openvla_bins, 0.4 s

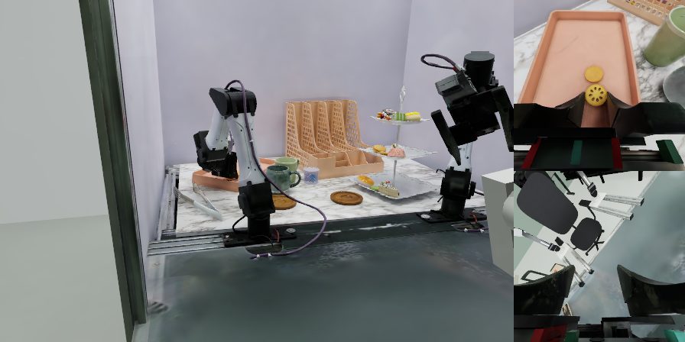R 450 -41 720, -39 58 -71, -73 28 63, 88. L -100 14 1408, 46 10 88, 87 14 -47, 43. Camera 478, 0 -95 -30

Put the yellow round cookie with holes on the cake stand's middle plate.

128 128 128 128 128 128 255 126 99 122 137 127 131 67
